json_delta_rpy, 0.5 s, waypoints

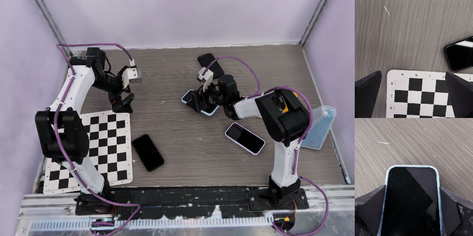R 415 -33 52, 54 76 -36, 79 -61 -9, 75. L 345 211 155, 11 -65 -75, -98 -19 1, 90. Camera -202 12 948, 50 3 -86, -2 -100 -4

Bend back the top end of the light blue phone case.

{"right": {"position": {"x": -26.1, "y": 95.8, "z": 58.0}, "rotation": {"roll": 6.2, "pitch": -10.2, "yaw": 26.0}, "grip": 0.67}, "left": {"position": {"x": 0.1, "y": 3.8, "z": -5.0}, "rotation": {"roll": -0.2, "pitch": -0.3, "yaw": -0.1}}}
